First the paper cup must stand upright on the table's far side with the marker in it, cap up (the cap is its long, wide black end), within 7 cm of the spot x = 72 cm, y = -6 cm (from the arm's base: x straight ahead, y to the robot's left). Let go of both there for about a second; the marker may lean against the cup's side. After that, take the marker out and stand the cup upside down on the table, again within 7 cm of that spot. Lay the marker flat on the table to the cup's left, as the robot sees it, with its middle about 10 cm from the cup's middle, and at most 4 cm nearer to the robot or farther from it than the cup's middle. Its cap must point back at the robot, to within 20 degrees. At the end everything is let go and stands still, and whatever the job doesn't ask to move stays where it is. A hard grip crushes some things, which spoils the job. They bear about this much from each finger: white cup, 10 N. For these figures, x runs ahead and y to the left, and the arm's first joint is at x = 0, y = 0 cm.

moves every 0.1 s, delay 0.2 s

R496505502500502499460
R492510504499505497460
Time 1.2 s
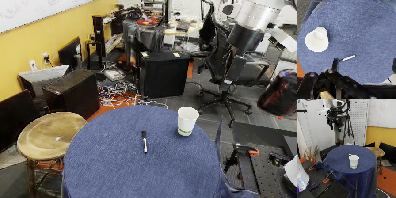C536 R560575375482598499473494404089e684490339

R484521509499510495460
R475529514498515493460
R473529516498515492467
R469531519498516491476
R466532520497517490485
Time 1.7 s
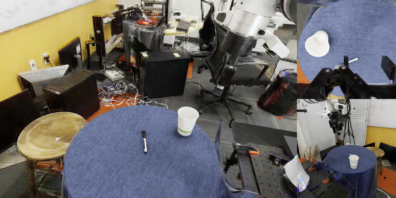C536 R557581376486599499465494407054e677486340

R465531519497517491494
R464533519496518491500
R463535519495519491500
R464534518495518492500
R463535518494518492500
